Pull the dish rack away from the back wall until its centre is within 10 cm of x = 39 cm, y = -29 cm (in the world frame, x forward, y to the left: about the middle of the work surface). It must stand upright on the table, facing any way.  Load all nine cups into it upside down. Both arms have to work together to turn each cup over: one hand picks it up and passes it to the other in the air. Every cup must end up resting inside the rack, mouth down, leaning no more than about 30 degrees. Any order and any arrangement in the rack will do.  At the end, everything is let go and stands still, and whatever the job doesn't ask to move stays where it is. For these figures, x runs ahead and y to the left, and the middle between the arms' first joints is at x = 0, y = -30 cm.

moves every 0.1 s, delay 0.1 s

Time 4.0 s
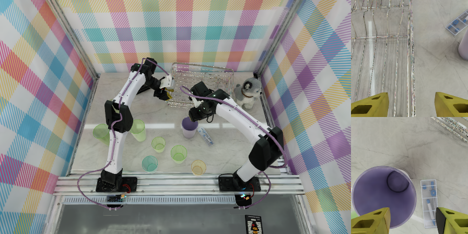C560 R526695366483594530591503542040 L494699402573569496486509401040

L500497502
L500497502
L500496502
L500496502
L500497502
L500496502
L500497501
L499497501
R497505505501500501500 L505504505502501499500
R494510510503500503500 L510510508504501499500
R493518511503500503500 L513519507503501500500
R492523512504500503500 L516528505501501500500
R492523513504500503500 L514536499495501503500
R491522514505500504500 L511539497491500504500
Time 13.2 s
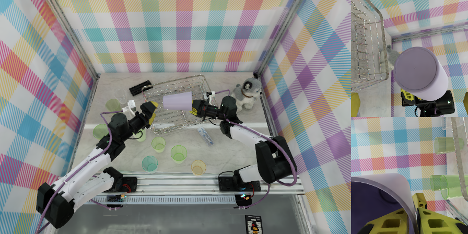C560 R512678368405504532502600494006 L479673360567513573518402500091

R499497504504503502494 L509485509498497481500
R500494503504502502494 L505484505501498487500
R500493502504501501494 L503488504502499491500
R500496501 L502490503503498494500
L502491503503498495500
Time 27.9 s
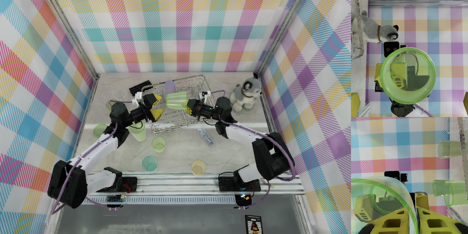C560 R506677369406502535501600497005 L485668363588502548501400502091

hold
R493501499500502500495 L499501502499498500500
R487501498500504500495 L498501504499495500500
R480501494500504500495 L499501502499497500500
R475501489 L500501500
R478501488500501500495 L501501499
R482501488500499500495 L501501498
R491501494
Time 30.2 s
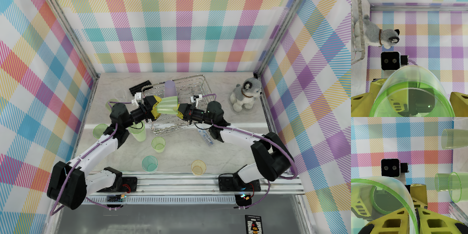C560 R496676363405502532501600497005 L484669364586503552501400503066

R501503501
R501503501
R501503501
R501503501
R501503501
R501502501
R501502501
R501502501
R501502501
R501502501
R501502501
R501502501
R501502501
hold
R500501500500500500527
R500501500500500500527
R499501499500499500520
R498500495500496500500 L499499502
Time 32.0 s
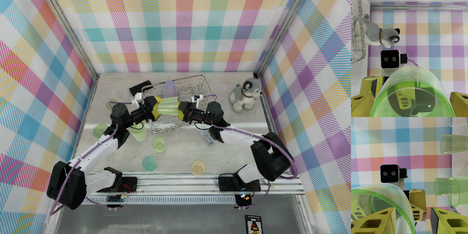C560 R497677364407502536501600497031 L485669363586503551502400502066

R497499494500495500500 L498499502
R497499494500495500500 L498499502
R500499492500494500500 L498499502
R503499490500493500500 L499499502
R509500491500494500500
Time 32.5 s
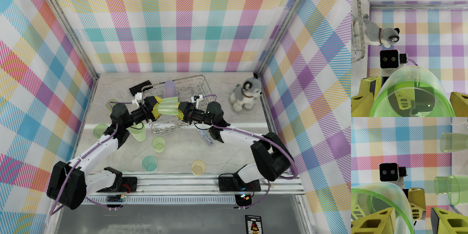C560 R496677363406502533501600497031 L485669363586502551502400502066

R514500493500496500500
R519498493500496500500 L493509502496503508490
R521493492501496501500 L486519503493505516490
R528494498500501500500 L469515514495504526490
R531496502499505500500 L458506521499502533490
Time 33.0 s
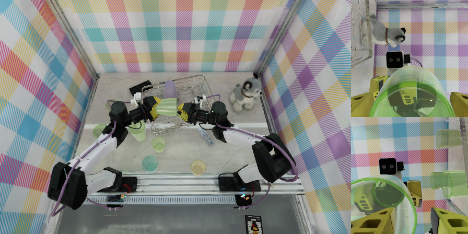C560 R503679363405503532502600496031 L480671366586512550512401504066

R530494504498511499500 L448503532503500542490
R527492504498516499500 L444511538503499549490
R521488503499520499500 L451523537501504553490
R518488505499523499500 L457529533500507555490
R515490506498523499500 L469534529498512555490
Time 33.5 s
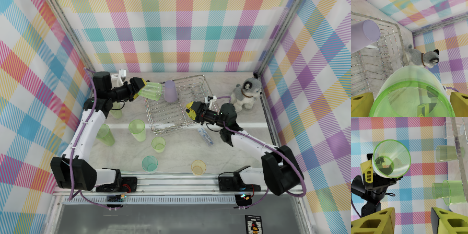C560 R512676364411503546501600496031 L461662385571540559555417490066

R511493503498521498500 L477535526496514555490
R511495502498520498540 L487538524494517555490
R511495502498519498540 L497542522492520555490
R510496502499517499540 L509546524492521553490
R510496502499516499521 L514548528493521550490
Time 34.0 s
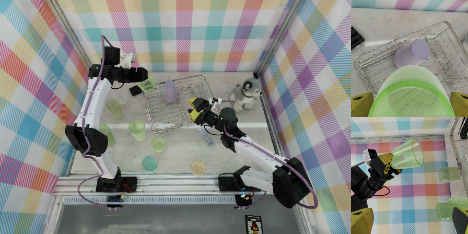C560 R514672364423503563502600496075 L458665404545571554589465472066

R509495501500514500511 L515553533498516539490
R508493500500512500500 L514556536502512529490
R507492499501510500500 L505557521500507518490
R507492499501508500500 L503550518500504510490
R504491497501505501500 L501547507496502506490
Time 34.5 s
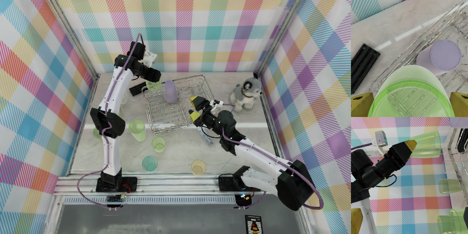C560 R515671364431504573502600496091 L466681418528582549588498453066

R501489495502502502500 L500535499495501505490
R500489494 L499521498496501504490
R501489495 L499513496497500503490
R502489496 L499509496497500503490
R503489496 L498509496497500503490
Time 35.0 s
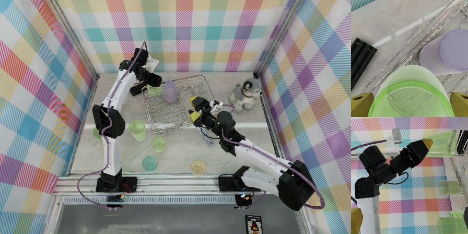C560 R515671364432504574502600496091 L467690419527584547588499452066

R503490496 L498508495497500503490
R503490496 L498508495497500503490
R502492497 L498508495497500503490
R501496499 L499507495497500503490
L499507495497500502490
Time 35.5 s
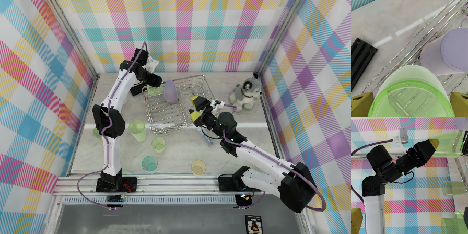C560 R516668363433502574500600498091 L466691419526584547588500452066

L499506495497500502490
L499506495497500501490
L499505496
R499498500 L499504498
R499498500 L500502499
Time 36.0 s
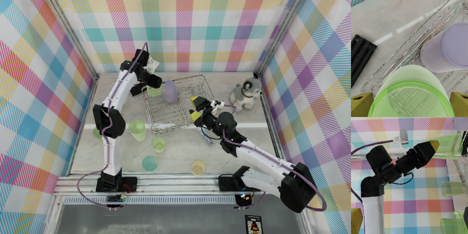C560 R516669363433503574501600497091 L466692418525586545588500452066

R499498500
R500498500
hold
R500498500
hold
hold
R500498500
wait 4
L501501505504500499490
L501503510509500497490
L501516510508500497490
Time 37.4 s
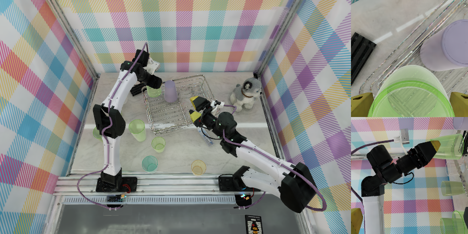C560 R516669363433503574501600498091 L466696418524587543588500452066

L501515509510500497490
L501506511512500497490
L501502512513500497490
L501496512513500497490
L500493511512500497490
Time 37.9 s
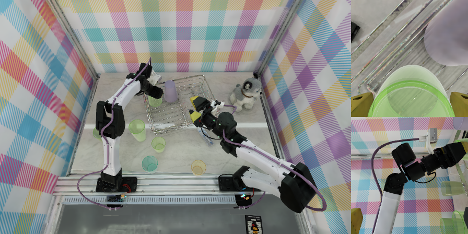C560 R516669363433503574501600497091 L466715416523589540588499452066

L500489507509500497490
L498495501505500499490
L498495500504500499490
L497494500503500499490
L498494500
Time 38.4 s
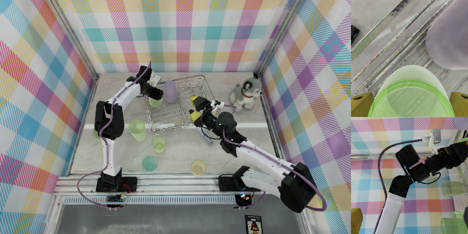C560 R516668363433502574501600497091 L466716417524587544588500452066

L497494500
L497494501
L498494500
L498495500502500500514
L498495500502500500510
L498495501502500500509
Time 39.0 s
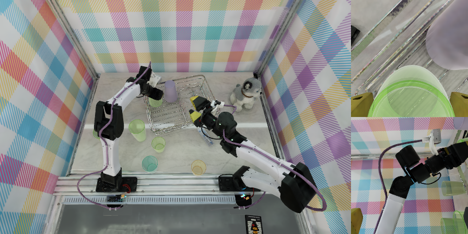C560 R516668363433502574501600498091 L466717416524587544588500452072

L499492502
L500491502
L500491502
L496485491500500500500
L492481479498500500500
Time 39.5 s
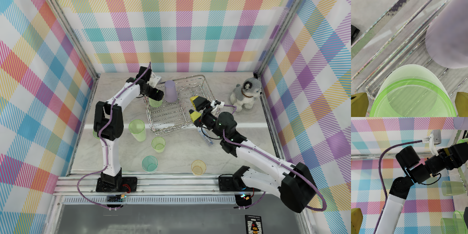C560 R516668363433502574501600498091 L466716416524586545587500451076

L488471463497499501500
L485465451496499503500
L496475438494498503463
L509488429492498503463
L521506420488498504481
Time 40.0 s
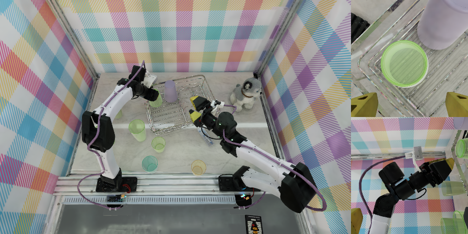C560 R516668363433502574501600498091 L463700400524584548587502452040

L530515417486498504500
L528516419486497504500
L524513421488495504500
L522510423489494504500
L521510424490493505500
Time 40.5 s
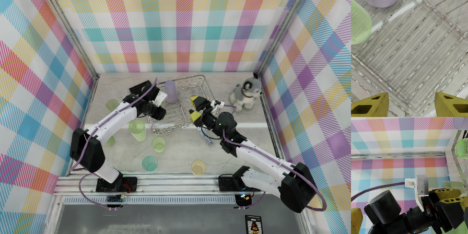C560 R516668363433502574501600498091 L477701371525589539584499446040

L521510426491493505500
L520511427491492507500
L520511427492492507500
L520511429493492508500
L521510429495492508500
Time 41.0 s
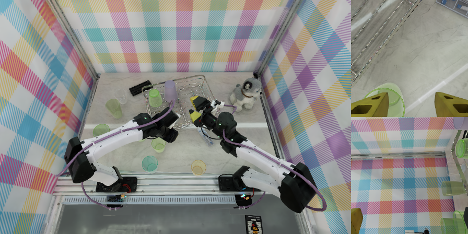C560 R516668363433502574501600498091 L492701340526591532582496443040

L522509431496492508500
L536513443497493505500
L551519455498494502500
L549528477498494503500
L544531492499495503500
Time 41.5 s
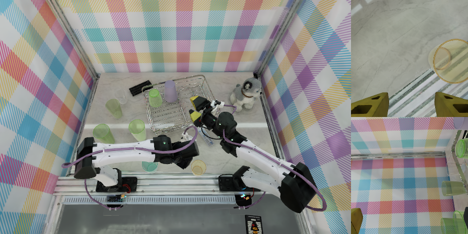C560 R516668363433502574501600498091 L508704313525593526580495440040

L529525503500495503500
L517519505500496504500
L508513505500497504500
L505509504501497504500
L504509504501497504500
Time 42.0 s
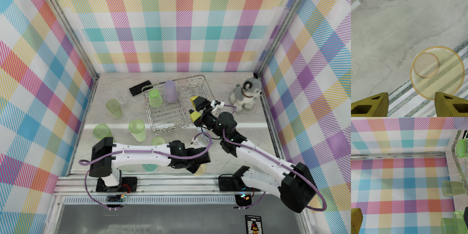C560 R516668363433502574501600498091 L516710311524594525581495441040

L503509504500497504500
L503510504500497504500
L503510503500497504500
L501509503500497504500
L498506503501498504500
L497501503
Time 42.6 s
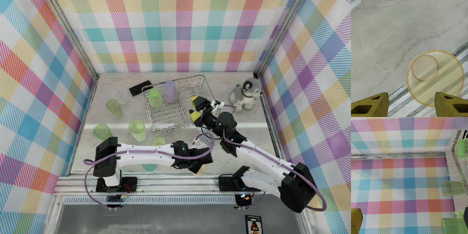C560 R516668363433502574501600498091 L518712311522594525582496442040

L496500502
L495501501
L495502500
L497502500
L498502500
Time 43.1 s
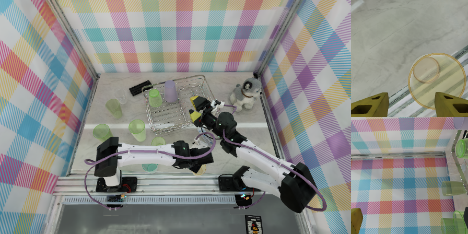C560 R516668363433502574501600498091 L518712312520594526582498443040

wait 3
L507506501500500498500
L514511502500500496500
L515517503500500497500
L516521503500500496500
L513523503500501496500
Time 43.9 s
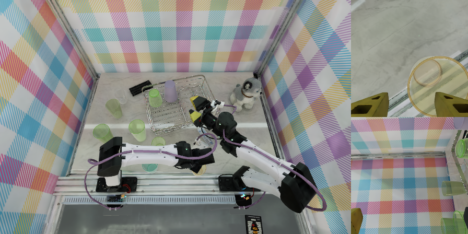C560 R516668363433502574501600498091 L519715313519595526583499444040

L510524503500501496500
L508525502500501497500
L508525502500501497500
L503521500500502499500
L499517500500502500500
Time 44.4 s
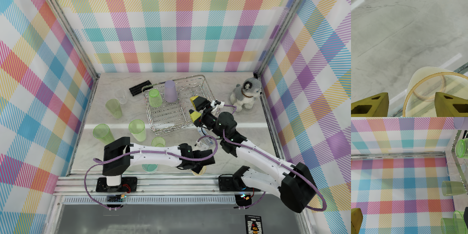C560 R516668363433502574501600498091 L521723314519595526583498444040

L499511499
L500508499
L501506499
L501506499
L501505499
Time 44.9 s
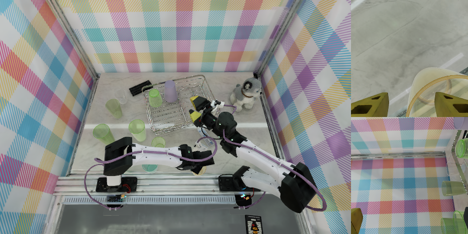C560 R516668363433502574501600498091 L520725314519595526583499445040

L501506499
L501504499500502500460
L502502499499501499460
L502501499499501499482
L500501499499500500495
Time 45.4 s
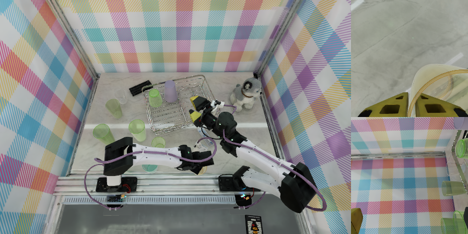C560 R516668363433502574501600498091 L520727314520594526582499443005

L500501499499500500495
L500501499499500500495
L493491495497500501495
L486481491495499502495
L488460490490493490495
L491438488486487478495
L483418494483481467495
